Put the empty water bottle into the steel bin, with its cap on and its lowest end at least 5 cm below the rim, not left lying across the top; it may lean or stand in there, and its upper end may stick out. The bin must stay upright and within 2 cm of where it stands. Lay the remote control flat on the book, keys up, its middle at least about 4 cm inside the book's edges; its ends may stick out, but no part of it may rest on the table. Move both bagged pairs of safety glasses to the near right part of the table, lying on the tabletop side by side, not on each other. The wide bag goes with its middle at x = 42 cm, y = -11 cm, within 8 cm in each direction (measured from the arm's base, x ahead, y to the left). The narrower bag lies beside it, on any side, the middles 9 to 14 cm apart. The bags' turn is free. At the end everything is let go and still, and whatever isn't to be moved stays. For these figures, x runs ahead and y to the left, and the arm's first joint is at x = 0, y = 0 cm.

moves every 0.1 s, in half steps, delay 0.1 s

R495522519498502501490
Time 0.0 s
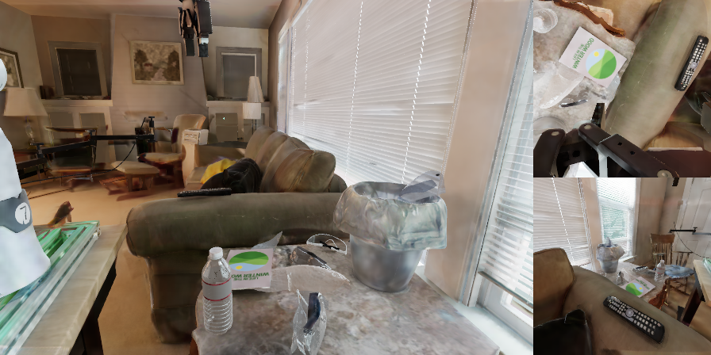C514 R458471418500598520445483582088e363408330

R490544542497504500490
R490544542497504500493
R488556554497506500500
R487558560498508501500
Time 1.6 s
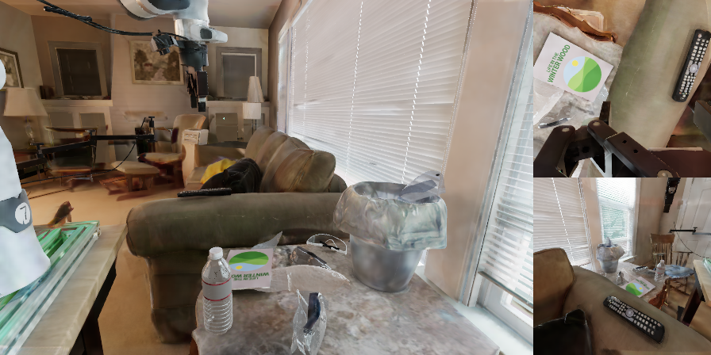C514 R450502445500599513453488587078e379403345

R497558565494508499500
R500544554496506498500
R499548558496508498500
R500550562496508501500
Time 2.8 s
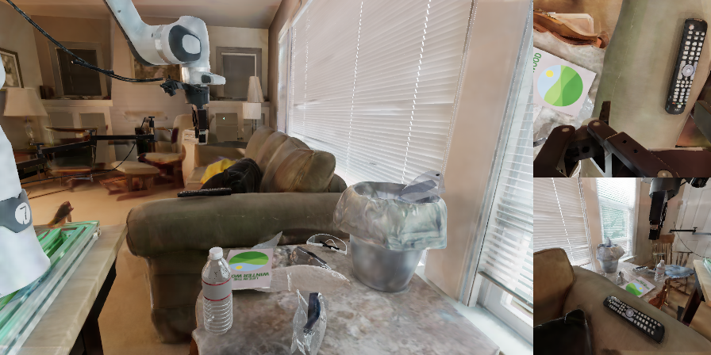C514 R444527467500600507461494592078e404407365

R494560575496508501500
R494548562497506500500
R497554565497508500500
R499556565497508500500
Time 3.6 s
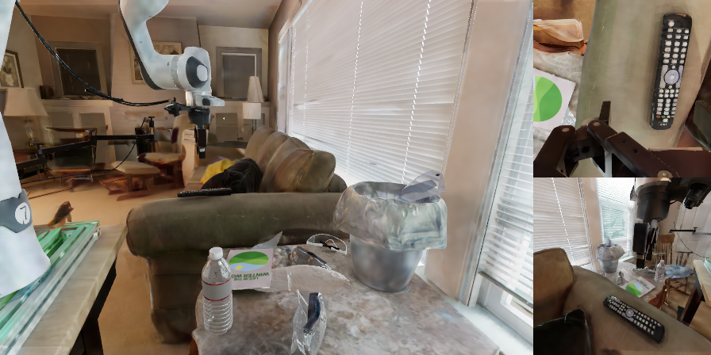C514 R440543482499600503466497594078e418417380

R501548558496506498500
R500546554496506498500
R503536542496506498500
R505530535495506497500
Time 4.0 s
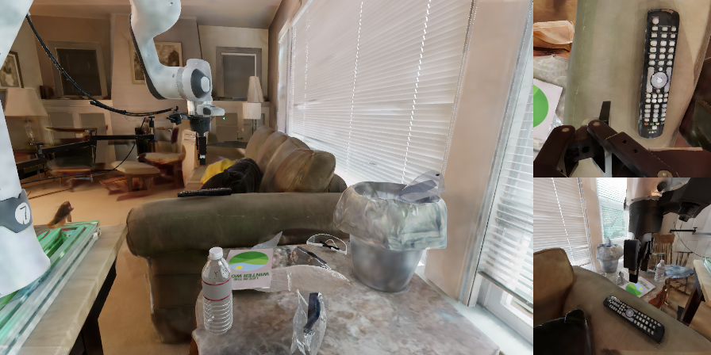C514 R439550490498600503468497595078e422423387

R509522529495504497500
R508518525495504497500
R508514519495504497500
R508514516493504495500
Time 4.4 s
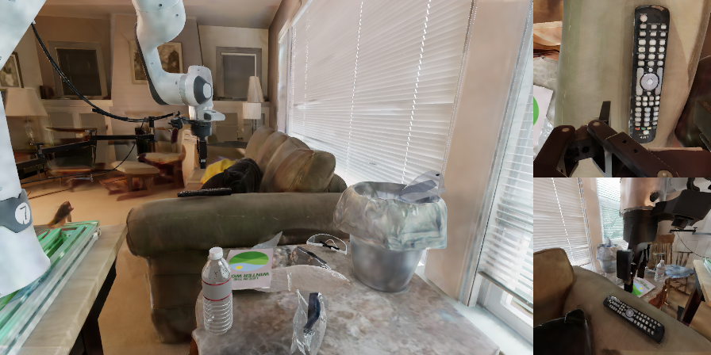C514 R438554494498600503469497595078e423427391

R509514514493504495500
R506514513493504495500
R506510511495504497500
R508506506495502497500
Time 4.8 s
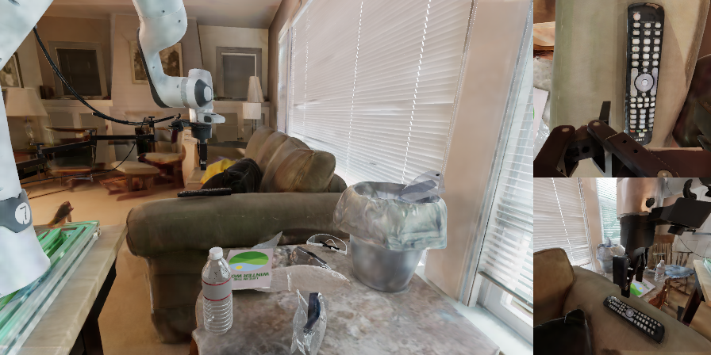C514 R437556496498600503470497595078e423430393

R511502501495502497500
R512498498493502495500
R512498498493502495500
R509498498493502495500
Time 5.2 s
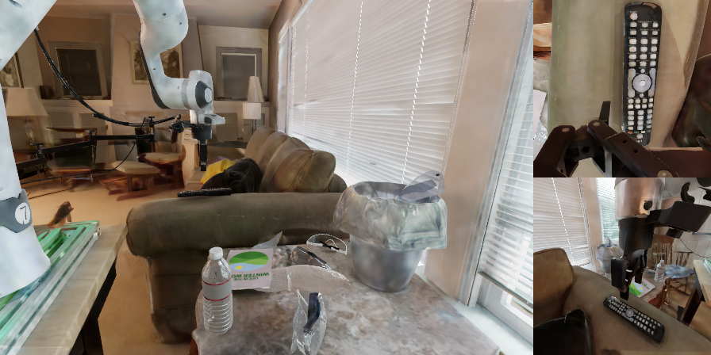C514 R438557497498600502470497595078e424431394

R507498499
R504500499
hold
hold
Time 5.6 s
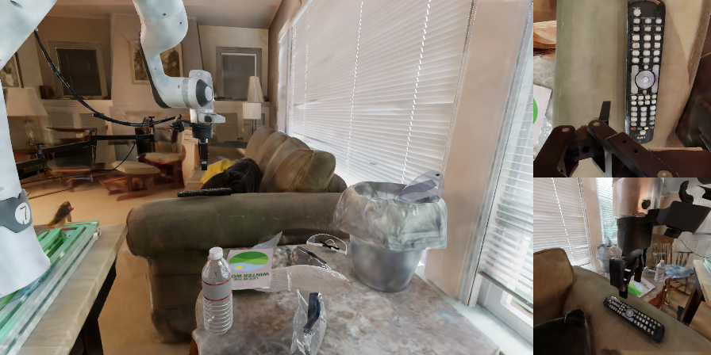C514 R439556497500600500471500596078e423431395

hold
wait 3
R498526504493500498500
R498554510486502496500
R496582514482502494500
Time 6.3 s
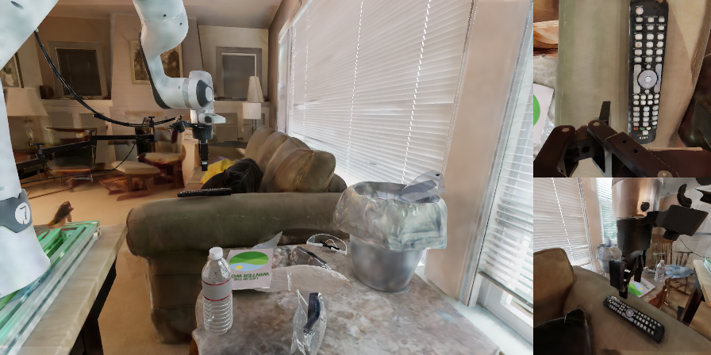C514 R439558496501600498471503596078e423432396

R495596519481502495500
R497588518483502496500
R501578517490502498500
R506562513
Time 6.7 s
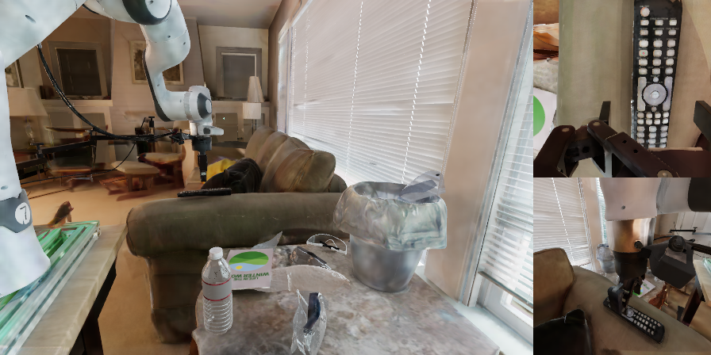C514 R438570497504599488472513595078e423441403

R506550508
R507536505
R505528506
R501524507
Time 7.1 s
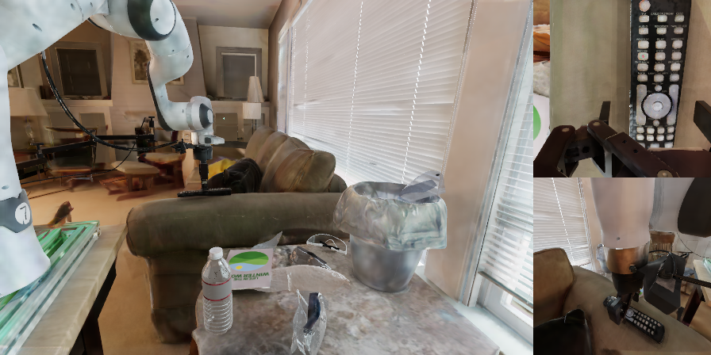C514 R438578497504599485473515595078e423447407

R499522508
R499522508
R499524508
R499524508
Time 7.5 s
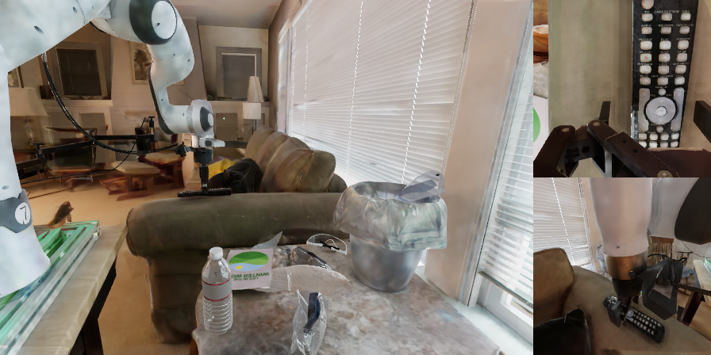C514 R439581496504599484473516595078e423449408

R500520510
R499514511
R499508511
R499506511
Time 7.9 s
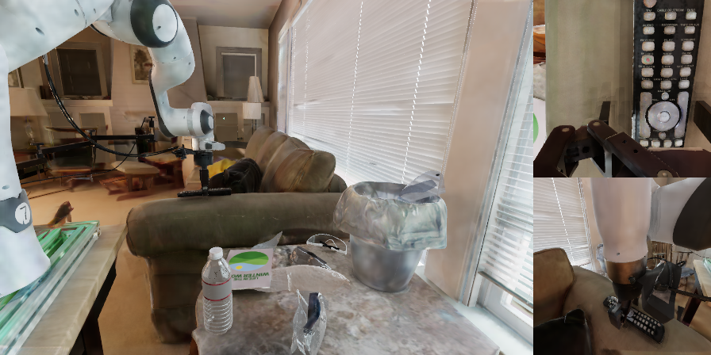C514 R439583496504599484473516595078e424450409

R499504511
R498504507
R498504504
hold
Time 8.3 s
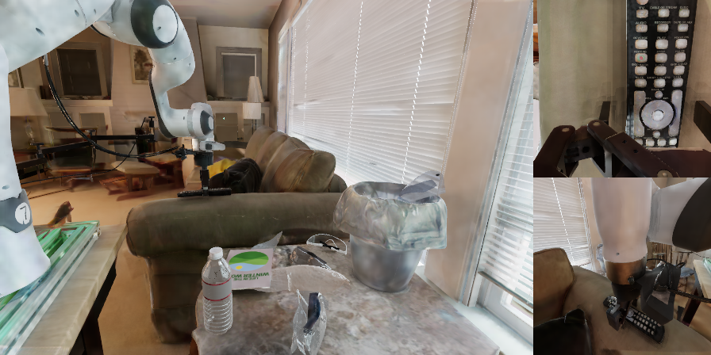C514 R439583497504599487473514595078e424450409

hold
hold
hold
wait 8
R499498498500500500460
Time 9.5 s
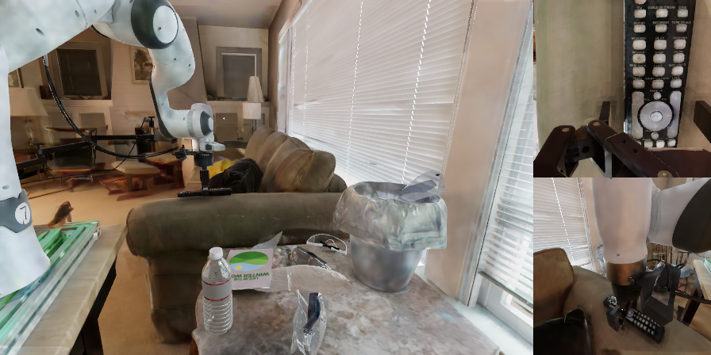C514 R439584498504599487473514595078e424450409

R499498498500500500460
R499498498500500500460
R499498498500500500460
R500498500500500500460
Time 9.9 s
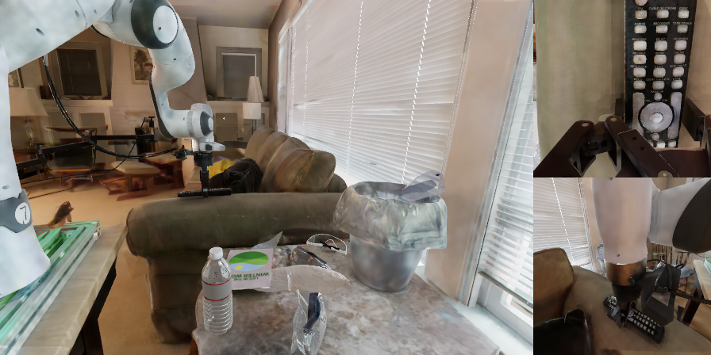C514 R439584498504599487473514595052e424450409

R500498500500500500460
R500498500500500500460
R500498500500500500460
hold
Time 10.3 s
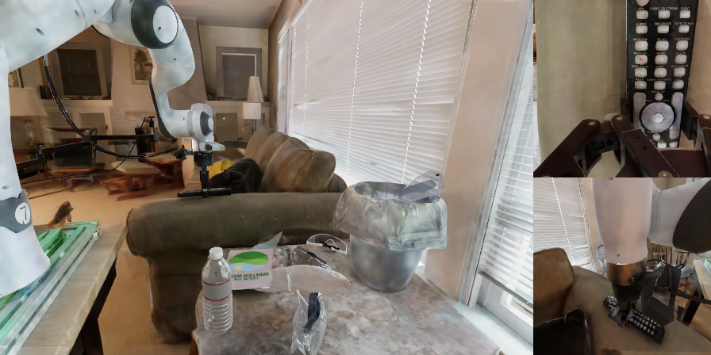C514 R439584498504599487473514595048e424450409

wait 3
R500476500
R500454500
R499440498
R498432494
R494448489
R490466485494502505490
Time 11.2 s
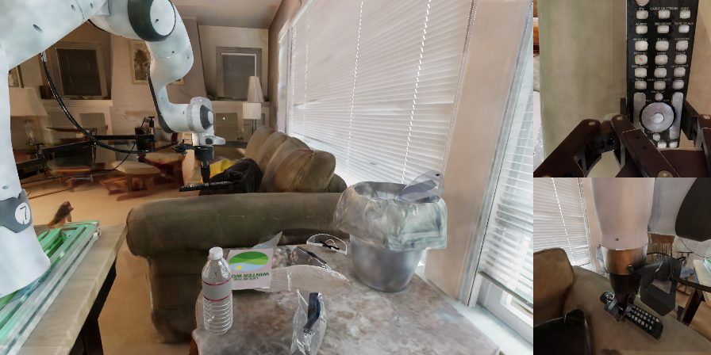C514 R440577499506599489473512595048e423447407

R487484485494502505490
R487494485494500505490
R489496486494500505490
R488496489495500507490
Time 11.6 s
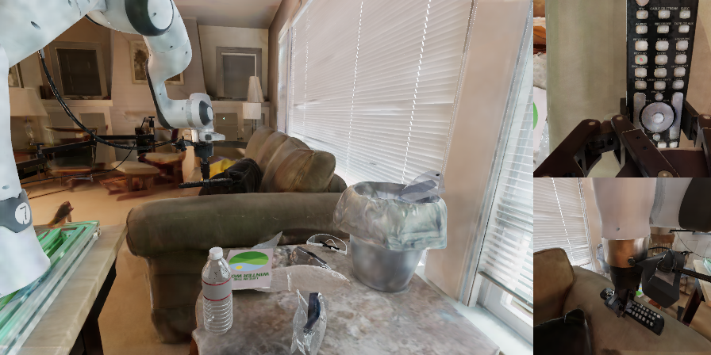C514 R440575499506599489473513595048e422445406

R491494492497500505490
R495494497
R500494497
R502496499
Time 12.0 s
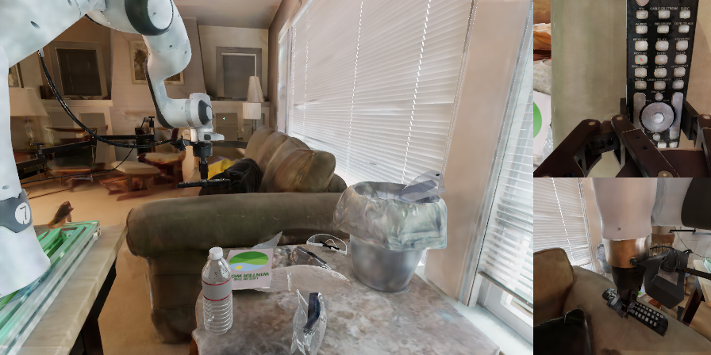C514 R438574497505599487473514595048e422444406

hold
hold
hold
hold
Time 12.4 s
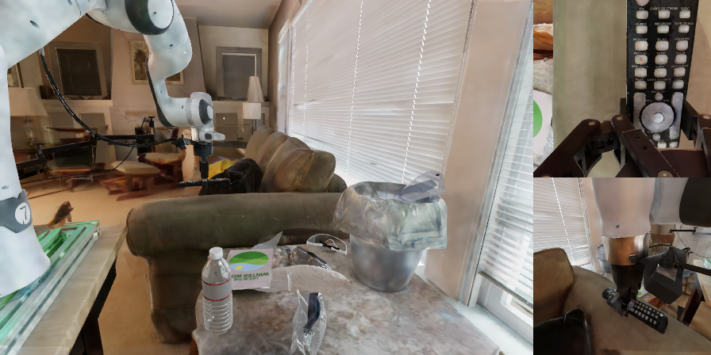C514 R439574497504599487473514595048e423444406

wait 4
R531502500
R561502502
R567502502
R582502505
R589504507
R596508509
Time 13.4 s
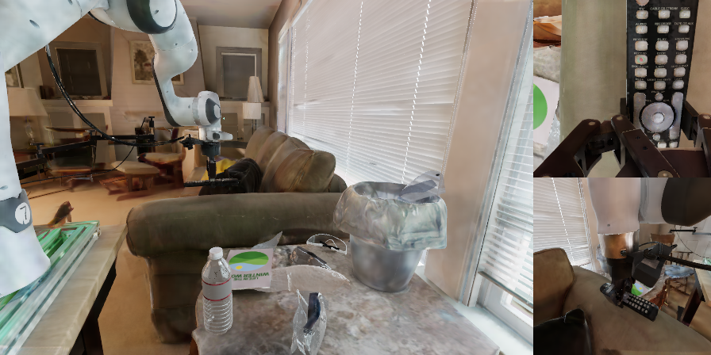C514 R448573496504599487473514595048e425444404

R573512513
R572514503
R575516493
R584514482500496500490
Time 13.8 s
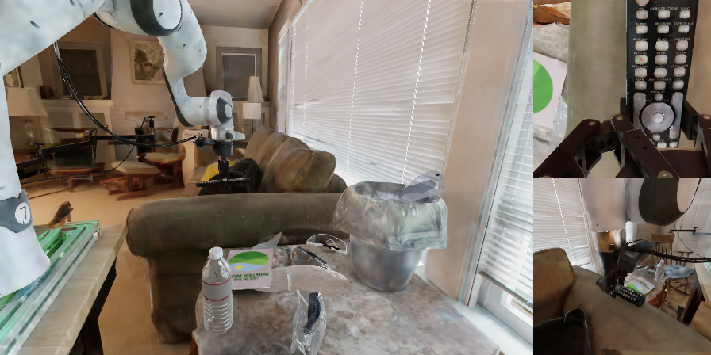C514 R459572494504599487473514595048e429446403

R583512463498484501490
R577512449498472501490
R557512453500470500490
R541510440502466499490
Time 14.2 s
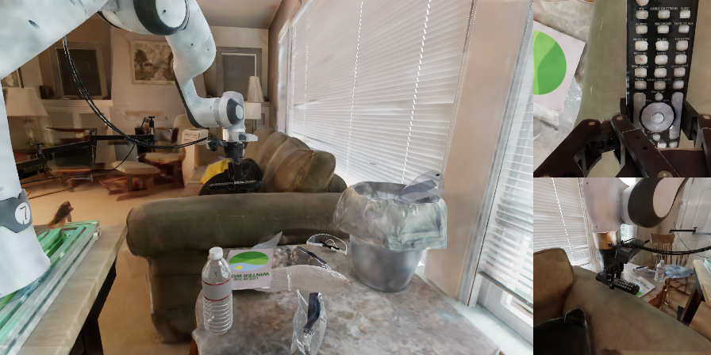C514 R471573488503599486465514593048e433446400

R532506429502460496490
R525500433502464496490
R523496424502460496490
R522494417503458495490
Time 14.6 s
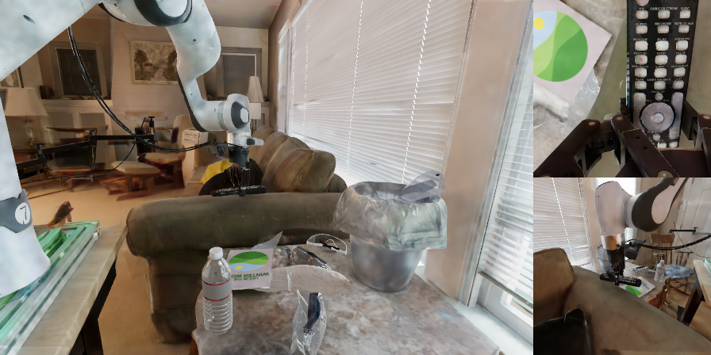C514 R476576478503599486450514585048e436443396

R520492427503462495490
R518496421503460495490
R518496418503458495490
R517498429505462496490
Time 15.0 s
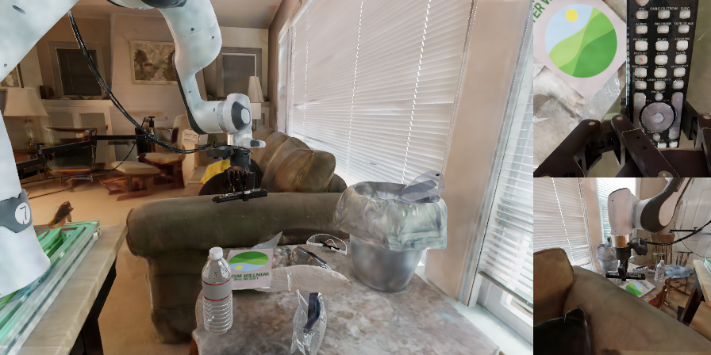C514 R479576466505599486435514575048e437438390

R516502425505460496490
R519508422505456496490
R516508435505462496490
R516516432503460497490
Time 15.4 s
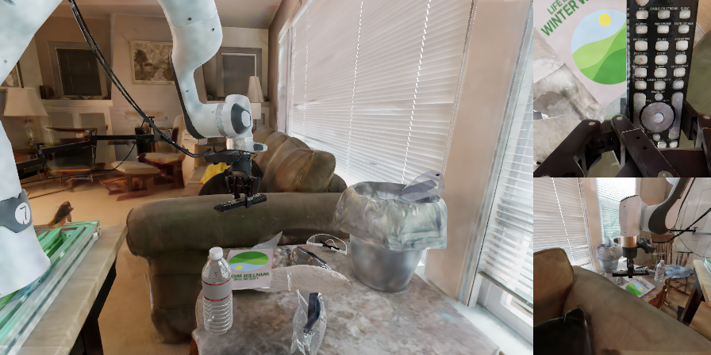C514 R481578454507599487422513562048e439433384

R516522432505458496490
R515522443505462496490
R517534445505460496490
R518544446505456496490
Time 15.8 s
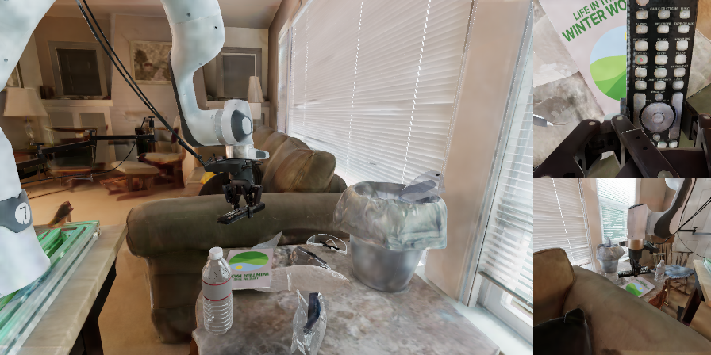C514 R483582443508599488412512547048e441432379

R517542458505460496490
R514556463505460496490
R513570466506458498490
R511568475504462499490
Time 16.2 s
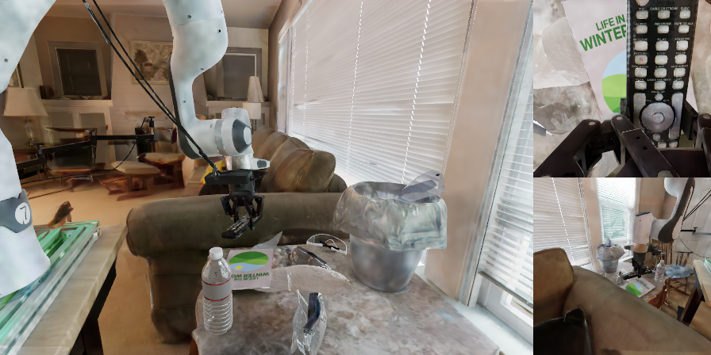C514 R485588433510599489405513529048e443433378

R511578478506460501490
R512580483506458501490
R514568491507464499490
R516566500506476498490
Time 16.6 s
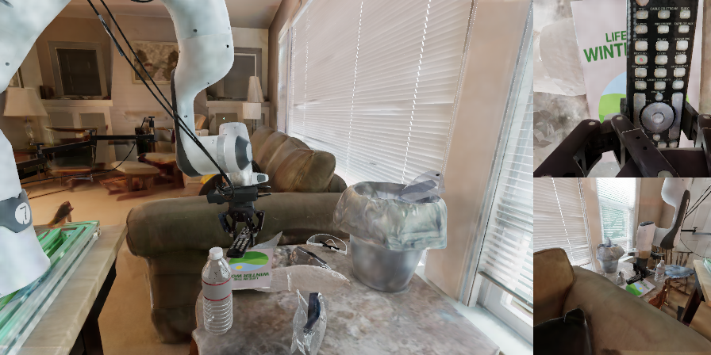C514 R485598426511599491401512512048e447438378

R518560509506484498490
R518556516506488498490
R517548520506490498490
R515544521506492495490
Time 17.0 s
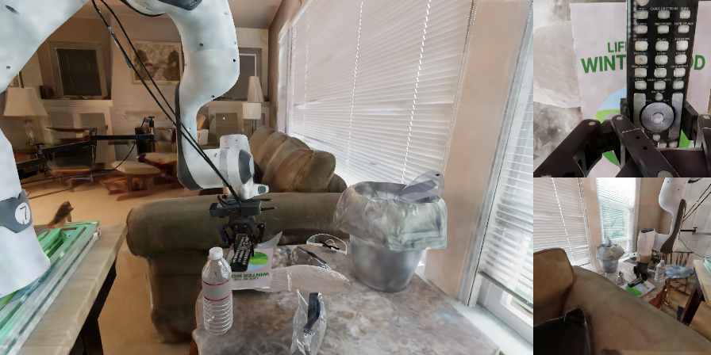C514 R485605424510599492401510507048e450443379

R515540521506492495490
R515536521506494495490
R513534523505494496490
R512534521505496496490
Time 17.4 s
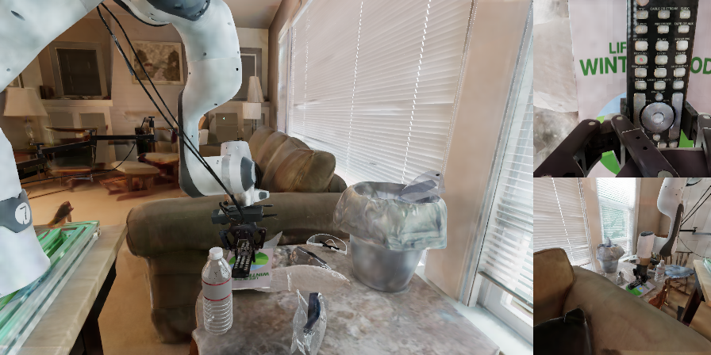C514 R486609423510599492401511505048e452447381

R512534521505496496490
R511532520506496495490
R509526521506496495490
R509520521506496495490
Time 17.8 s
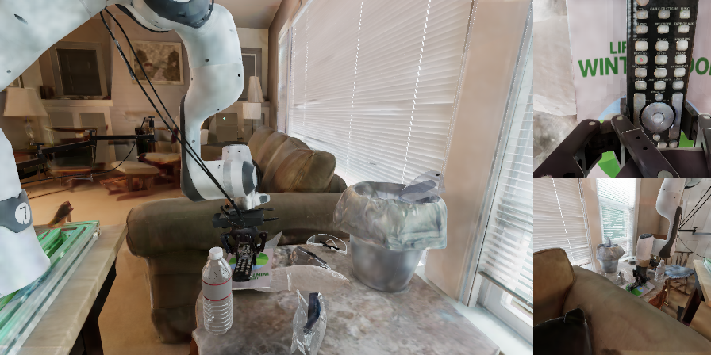C514 R487612423510599492401510505048e452449382

R507516521505496496490
R507512521505496496490
R507512521505498496490
R506512516505498496490
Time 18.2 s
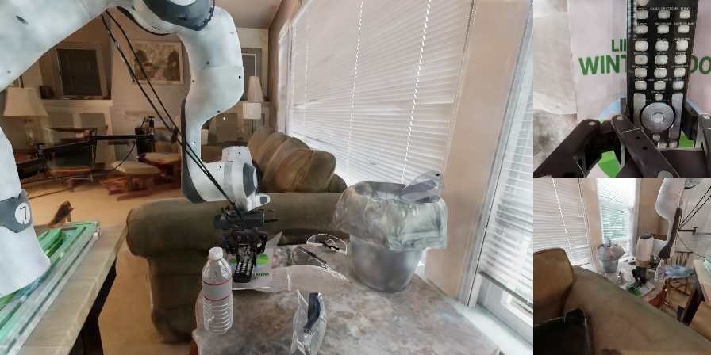C514 R487612424511599493401511504048e453450382

R503510510
R502508506
hold
hold
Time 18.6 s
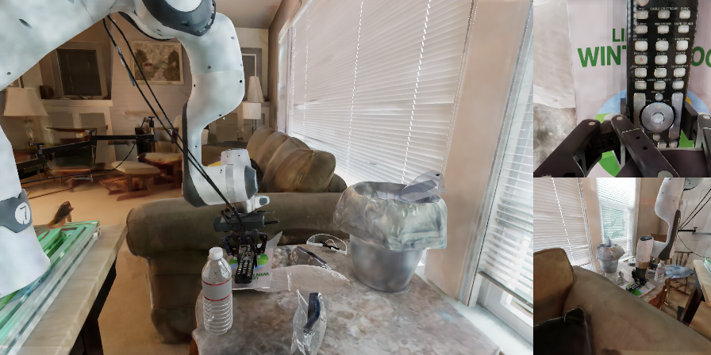C514 R488614426512599494401512503048e453452384

R502496499
R500496497
R499496498
R499496498
R499496498
R499496498
R499496498
R499496498
R499496498
R499496498
R499496498
R499496498
R499496498
R497496497
R497498497
R497498497
R497498497
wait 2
